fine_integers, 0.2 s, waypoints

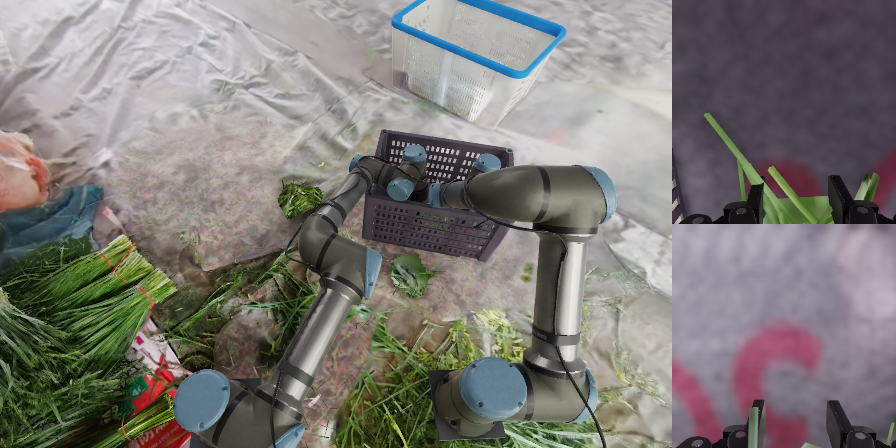R 640 -451 56, -6 7 -100, -96 26 8, 45. L 678 -317 44, -14 -17 -97, 96 -26 -10, 45. Camera -144 24 1237, 56 -1 -83, -4 -100 -1
63951,-45079,5582,18960,-24943,-1518,4466,67753,-31673,4383,24264,18848,-3448,4504

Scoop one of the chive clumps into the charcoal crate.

63936,-45109,5575,18944,-24952,-1352,4441,67926,-31382,4588,24197,18757,-3385,4446
